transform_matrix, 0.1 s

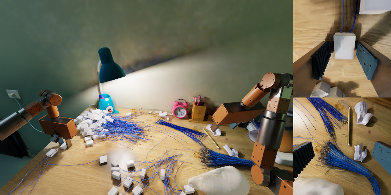R 547 -347 158, 37 7 -93, 18 -98 -1, 88. L 585 427 16, 0 -1 -100, 25 97 -1, 39. Base. Camera 51 3 574, 88 0 -47, 0 -100 0
right matrix: 0.911 0.183 0.370 0.547 0.168 -0.983 0.074 -0.347 0.377 -0.006 -0.926 0.158; gripper: 0.088
left matrix: -0.969 0.246 0.001 0.585 0.246 0.969 -0.007 0.427 -0.003 -0.006 -1.000 0.016; gripper: 0.039
base: 0.000 0.000 0.000

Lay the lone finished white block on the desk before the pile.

right matrix: 0.911 0.183 0.370 0.548 0.167 -0.983 0.074 -0.347 0.377 -0.006 -0.926 0.158
left matrix: -0.969 0.246 0.001 0.585 0.246 0.969 -0.005 0.428 -0.002 -0.004 -1.000 0.017
